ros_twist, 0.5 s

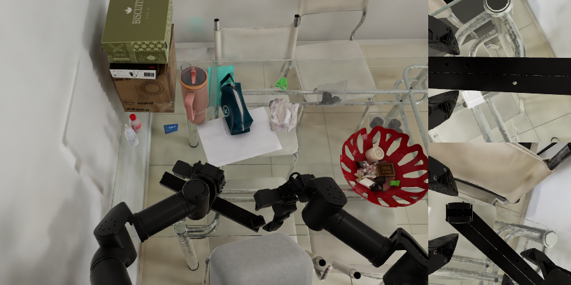R 364 -80 75, -12 41 -91, 96 30 0, 60. L 444 86 16, -1 -1 -100, 89 -45 -1, 57. Camera 21 58 1300, 46 1 -89, 0 -100 -2

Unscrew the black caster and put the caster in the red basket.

right_twist: {linear: {x: -0.002, y: 0.013, z: -0.030}, angular: {x: 0.01, y: 0.00, z: 0.00}}
right_gripper: {position: 0.019}
left_twist: {linear: {x: 0.001, y: -0.001, z: 0.000}, angular: {x: -0.22, y: 0.11, z: 0.00}}
left_gripper: {position: 0.030}
